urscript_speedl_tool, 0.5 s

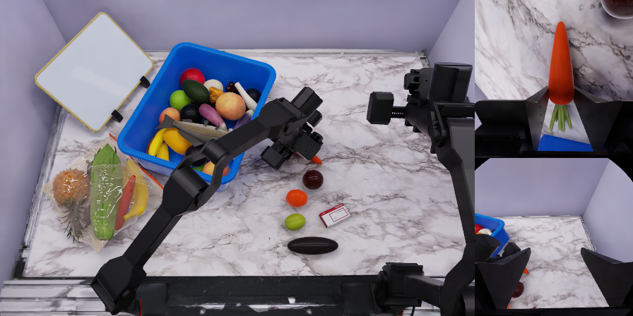R 358 667 517, 3 63 77, 100 0 -4, 86. L 162 923 572, 28 91 30, -63 41 -66, 32. Camera 948, 0 87 49, 100 0 0

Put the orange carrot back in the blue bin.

speedl(in_tool([0.000, 0.000, 0.000, 0.00, 0.00, 0.00]), a=5) # right
rq_move(0) # right
speedl(in_tool([0.014, -0.024, -0.172, 0.17, -0.21, 0.05]), a=5) # left
rq_move(255) # left
